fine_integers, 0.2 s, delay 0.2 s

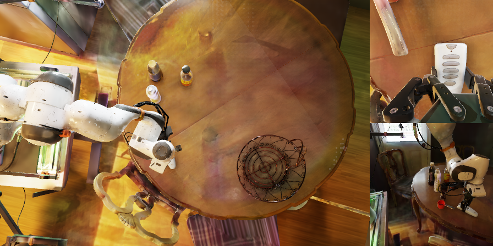R 590 -94 17, 0 0 -100, 91 41 0, 49. Camera 676 -109 1444, -1 12 -99, 100 9 0
58966,-9376,1683,-17059,-26329,-23,4918

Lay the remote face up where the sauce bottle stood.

61806,-7367,5860,-17067,-26324,-19,908
